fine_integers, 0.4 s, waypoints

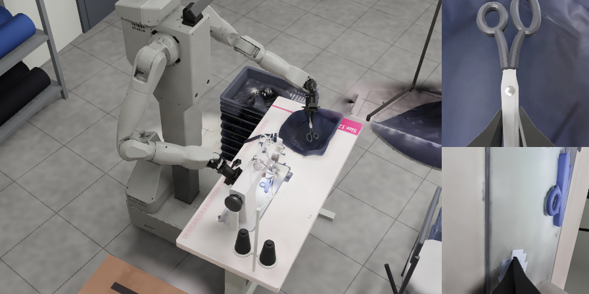R 471 -171 12, 77 14 -62, 62 8 78, 0. L 599 410 31, 33 -63 -71, -89 -46 -1, 14. Base. Camera 1236 -1838 2166, -33 61 -72, 88 48 0
47131,-17100,1151,15835,18310,9103,0,59851,41005,3112,22060,-13550,9190,1381,0,0,0

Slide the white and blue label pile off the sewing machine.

45790,-17143,351,16066,18560,8953,0,60108,41371,2112,22033,-13475,9189,3638,-18,-25,0
